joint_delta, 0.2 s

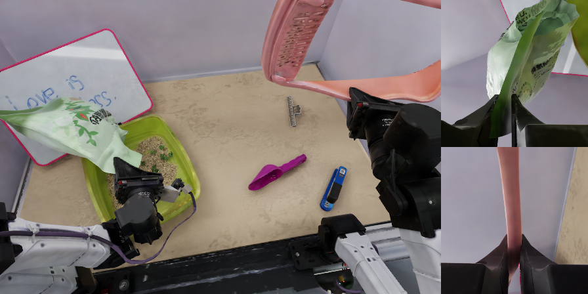R joints 0 24 49 -32 22 89, 221 -337 364, 91 -39 -13, -15 -1 -99, 8. L joints -67 77 13 60 -77 110, 240 188 201, 98 17 -4, -10 40 -91, 12. Camera -124 1 749, 56 -9 -82, -16 -99 0

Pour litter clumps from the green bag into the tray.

R500500500500500500492 L499499504484501490488
